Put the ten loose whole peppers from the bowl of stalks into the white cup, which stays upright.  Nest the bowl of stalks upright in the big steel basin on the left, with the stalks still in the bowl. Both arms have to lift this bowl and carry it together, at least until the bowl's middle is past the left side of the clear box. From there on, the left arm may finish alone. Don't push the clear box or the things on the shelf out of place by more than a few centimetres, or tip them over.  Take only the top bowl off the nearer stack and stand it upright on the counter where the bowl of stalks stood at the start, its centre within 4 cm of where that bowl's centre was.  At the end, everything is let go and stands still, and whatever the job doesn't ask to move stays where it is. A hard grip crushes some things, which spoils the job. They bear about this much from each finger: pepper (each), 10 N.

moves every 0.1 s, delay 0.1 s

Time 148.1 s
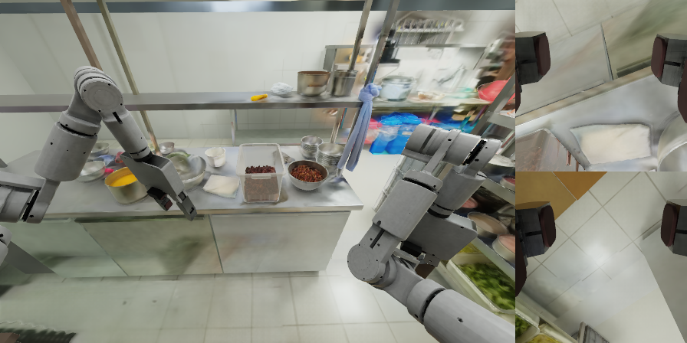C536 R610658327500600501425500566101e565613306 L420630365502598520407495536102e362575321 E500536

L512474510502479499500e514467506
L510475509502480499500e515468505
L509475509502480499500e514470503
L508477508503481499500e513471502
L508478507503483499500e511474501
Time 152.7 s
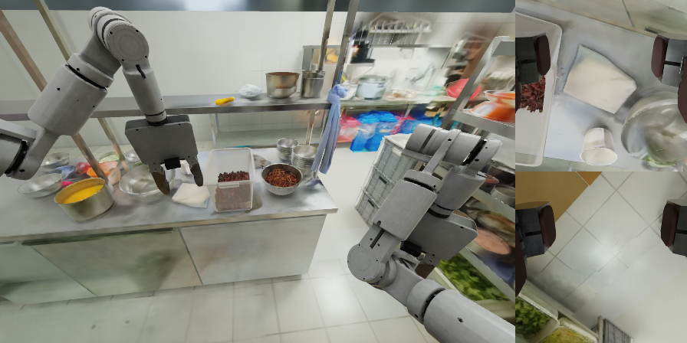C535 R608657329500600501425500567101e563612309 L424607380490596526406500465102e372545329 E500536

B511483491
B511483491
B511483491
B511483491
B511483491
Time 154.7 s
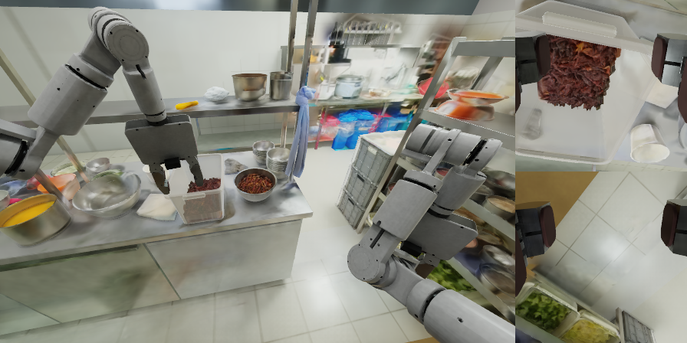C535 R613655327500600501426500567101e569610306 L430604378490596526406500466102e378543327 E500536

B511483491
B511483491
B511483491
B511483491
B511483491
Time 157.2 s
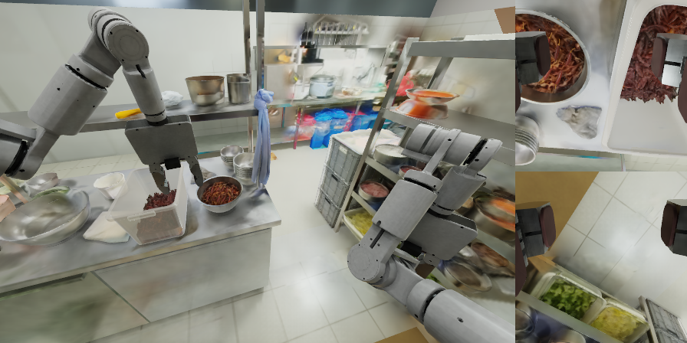C535 R613656329500600501425500567101e568611308 L429606380490596526406500465102e377544329 E500536

B511483491
B511483491
B511484491
B511484491
B511484491
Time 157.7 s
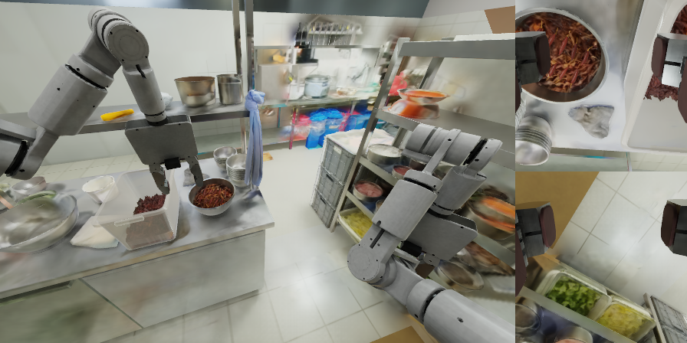C535 R613656327500600501426500567101e568610306 L430605379490596526406500466102e377543328 E500536

B511483491
B511483491
B511483491
B511483491
B511484491
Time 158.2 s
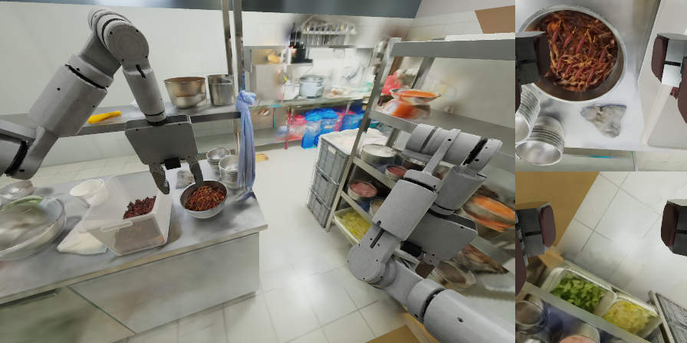C536 R612662327500600501426500568101e567617307 L429612380491596526406500466102e376550329 E500536

B511484491
B511484490
B511484491
B509488493
B506492495
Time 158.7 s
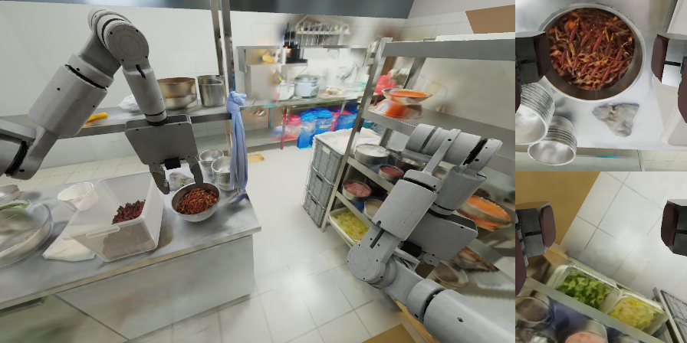C535 R610654328500600501426500567101e565608308 L427603381491596526406500466102e374542330 E500536

B504496497
hold
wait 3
L500501501e500501500
L502503506499503500500e502504501
L505505512498505499500e504508502
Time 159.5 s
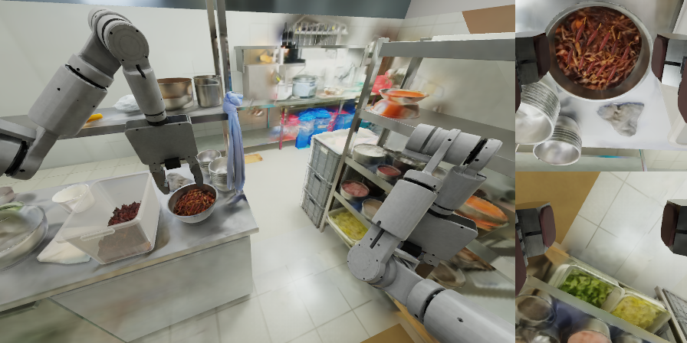C535 R616658326500600501425500567101e572613306 L433608377491596526406500466102e381547326 E500536

L506509517498506498500e506511503
L506513520497508498500e507514504
L504517522496509499500e509516504
L502521522496510499500e510517504
L500525521495510499500e510519504
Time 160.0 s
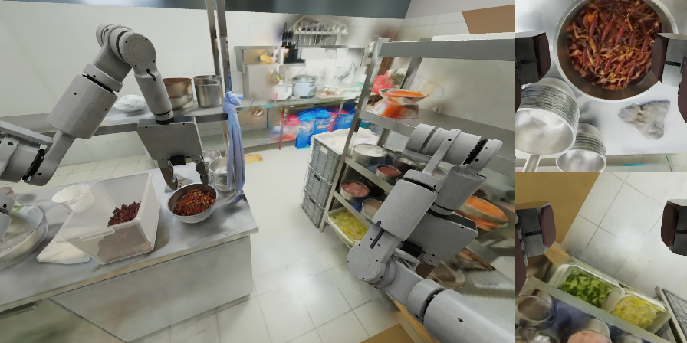C535 R616658326500600501425500567101e572613306 L435613387496597522402501481102e385552327 E500536

L497528520494510499500e511519503
L495531517494509499500e510519503
L493532512495509500500e508518502
L493531509495508500500e508516501
L493527506495507500500e508513501
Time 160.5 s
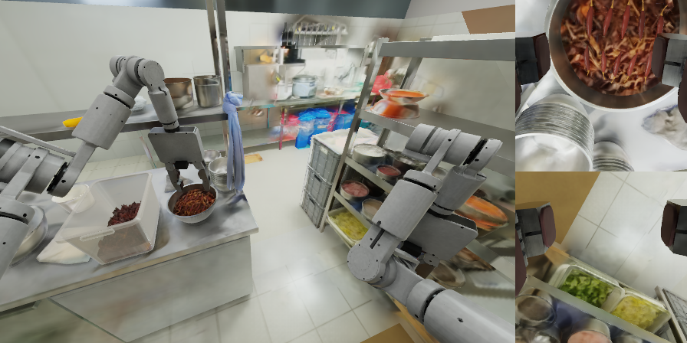C535 R616658326500600501425500567101e572613306 L433628396500599513400500500102e389561329 E500536

L494521503496505500500e506510501
L497513501498503500500e503507500
L499506500e501503500
hold
hold
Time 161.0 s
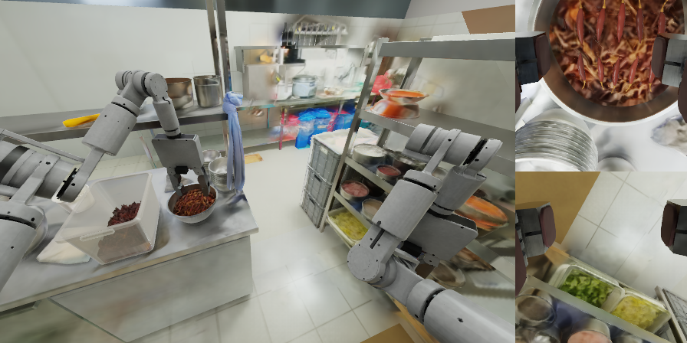C535 R616658326500600501425500567101e572613306 L431635398501600509400500506102e391565329 E500536

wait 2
L500504500500500500474
L500508500500500500474
L500510500500500500486
L500510500500500500475
L500506500500500500505
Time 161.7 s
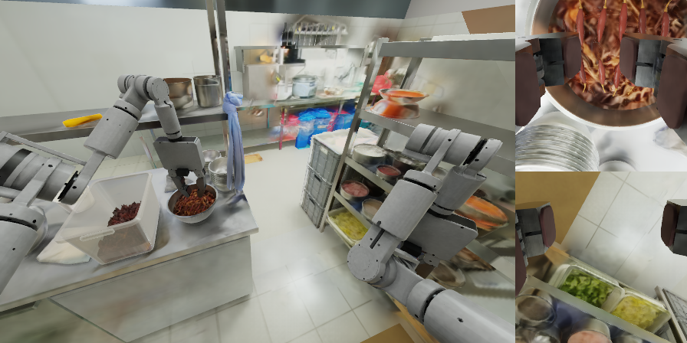C535 R616658326500600501425500567101e572613306 L431638398501600509400500507050e391567329 E500536

L500506500500500500477
L500507500500500500476
L500506500500500500507
L500505500500500500488
L500506500500500500488
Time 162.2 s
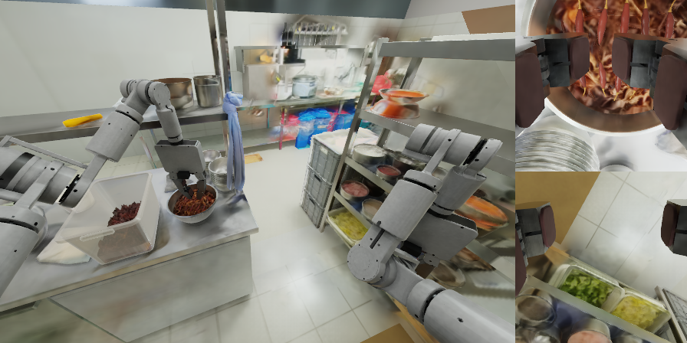C535 R616658326500600501425500567101e572613306 L431641398501600509400500507021e390569329 E500536

L500506499500500500506
L499506499
L499505500
L500505500500499500505
L500504500
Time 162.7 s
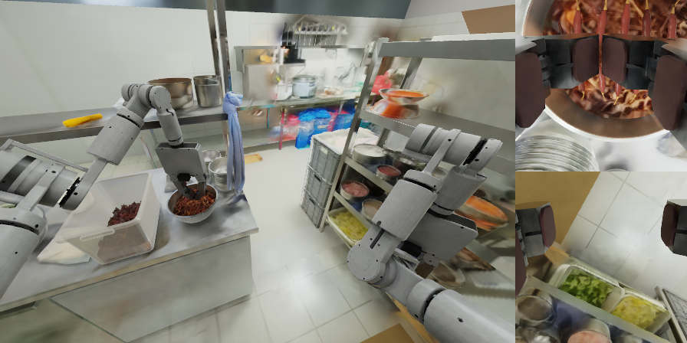C535 R616658326500600501425500567101e572613306 L431644397501600509400500507014e390571329 E500536

L500504500
L500503500
L500503500
L500503500
L500503500
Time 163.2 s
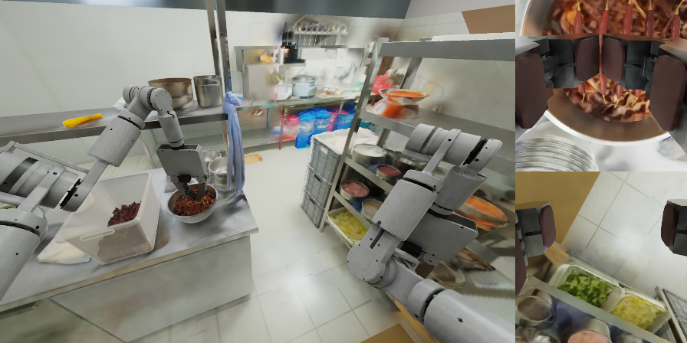C535 R616658326500600501425500567101e572613306 L431645397501600509400501506015e389572328 E500536

L500503500
L500503500
L500503500
L499503500
L499503500
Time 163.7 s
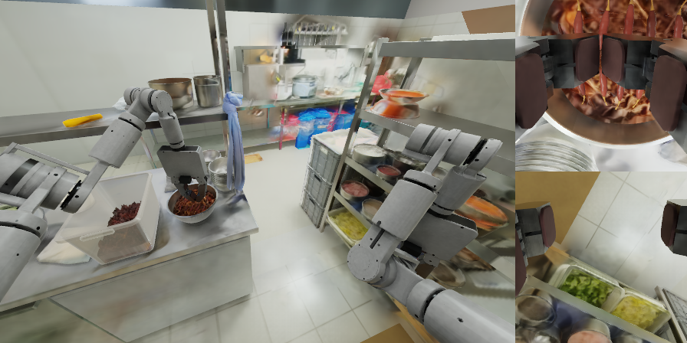C535 R616658326500600501425500567101e572613306 L432646397501600509400501506015e389573328 E500536

L500502500
L500503500
L500502500
hold
hold
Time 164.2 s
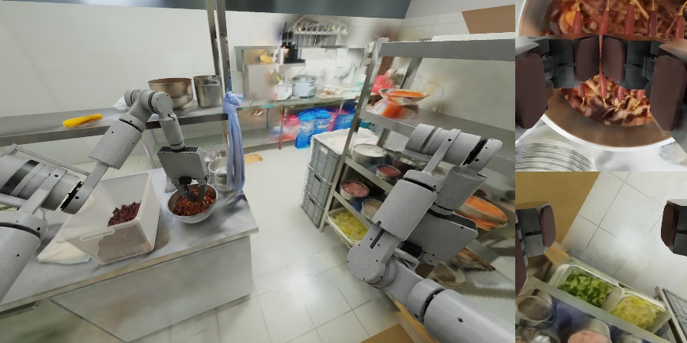C535 R616658326500600501425500567101e572613306 L432647397501600509400501506015e389574328 E500536

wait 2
L500503499500500500510
L499506498500500500510
L499507497
L499506498
L499506499500499500500
L499505499
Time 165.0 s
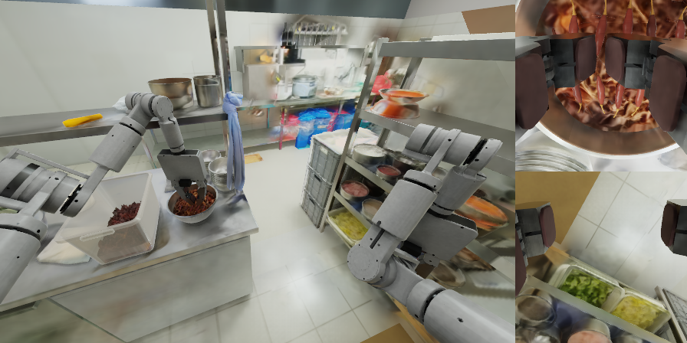C535 R616658326500600501425500567101e572613306 L431650397501600509400500506021e388576328 E500536

L499504498
L499504498
L499503499
L500503500
L500503500
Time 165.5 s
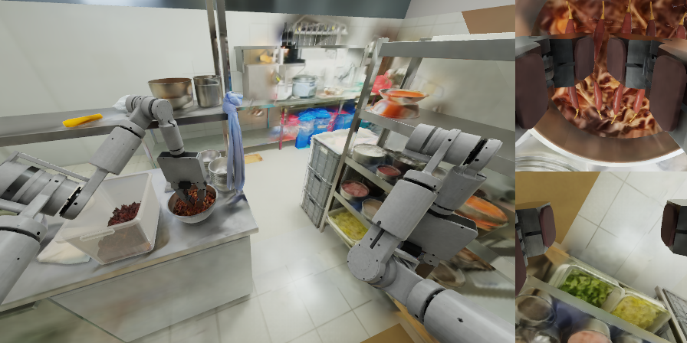C535 R616658326500600501425500567101e572613306 L430652396501600509400500505024e387578327 E500536

L500503499
L500503499
L499503499
L499503500
L500503500
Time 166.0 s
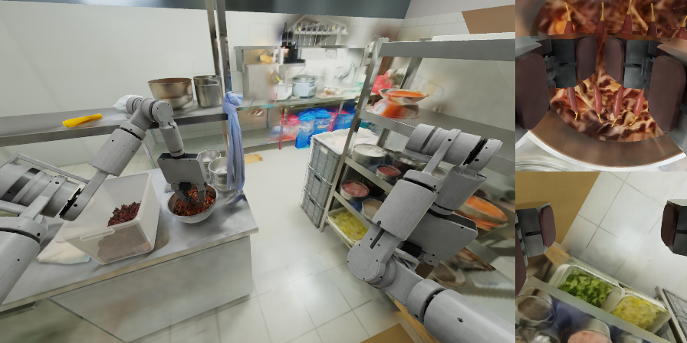C535 R616658326500600501425500567101e572613306 L430653396501600509400500505021e386579327 E500536

L500502499500500500505
L500502500
L500502500
L500503500
L500503500
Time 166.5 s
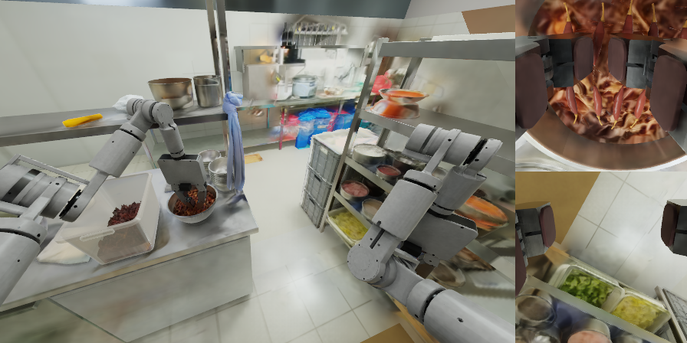C535 R616658326500600501425500567101e572613306 L430655396501600509400500505025e386580327 E500536

L500503500
hold
hold
hold
hold
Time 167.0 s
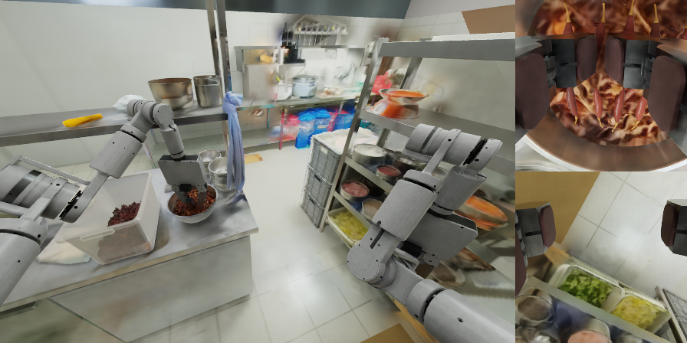C535 R616658326500600501425500567101e572613306 L430655396501600509400500505022e386580327 E500536

hold
hold
hold
hold
hold
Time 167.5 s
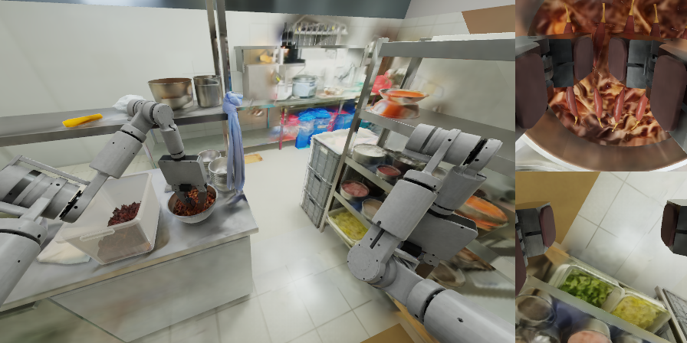C535 R616658326500600501425500567101e572613306 L430655396501600509400500505024e386580327 E500536

hold
hold
hold
hold
hold
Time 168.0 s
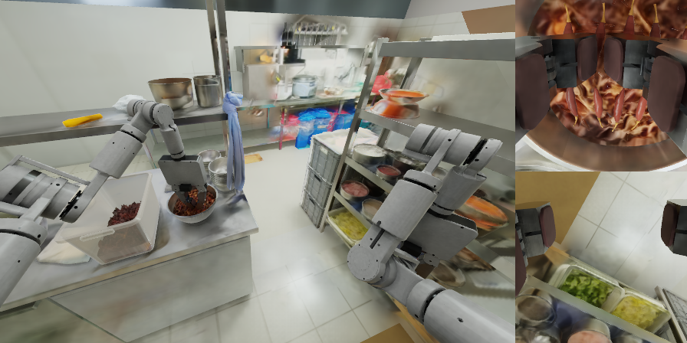C535 R616658326500600501425500567101e572613306 L430655396501600509400500505022e386580327 E500536

hold
hold
hold
hold
hold
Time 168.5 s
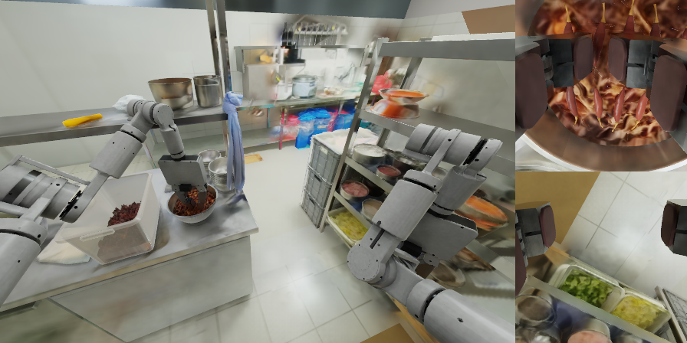C535 R616658326500600501425500567101e572613306 L430655396501600509400500505024e386580327 E500536

hold
L500502500
L500503500
L500503500
hold
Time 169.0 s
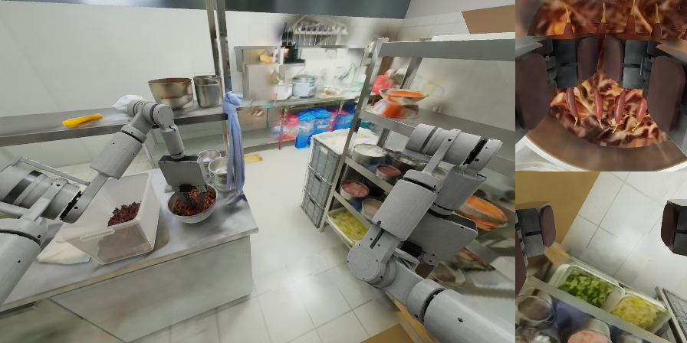C535 R616658326500600501425500567101e572613306 L430656396501600509400501505022e386581327 E500536

hold
hold
hold
hold
hold
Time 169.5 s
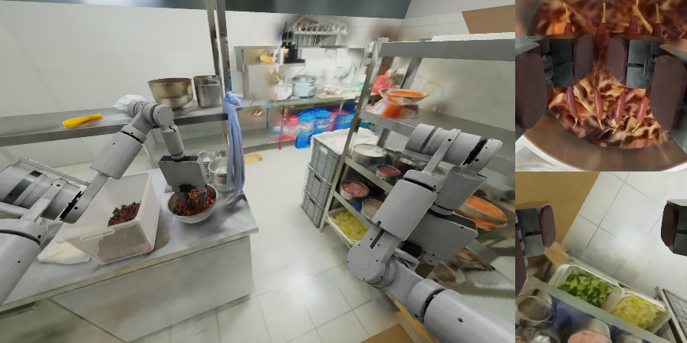C535 R616658326500600501425500567101e572613306 L430656396501600509400501505023e386581327 E500536

hold
hold
hold
hold
hold
